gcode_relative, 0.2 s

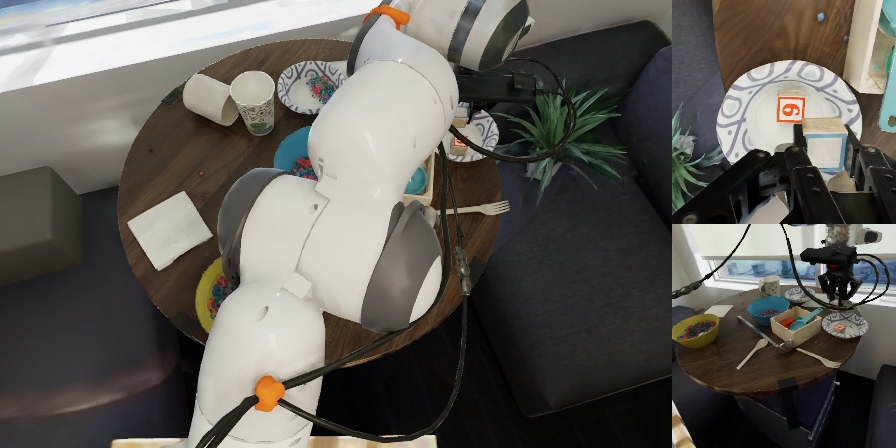R 656 -339 112, -2 -1 -100, 6 100 -1, 29. Camera 51 -113 861, 45 1 -89, 1 -100 0

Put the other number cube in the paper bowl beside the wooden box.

G91 G1 X7.4 Y-7.0 Z-11.1 A0.1 B0.1 C-0.2 S0.0
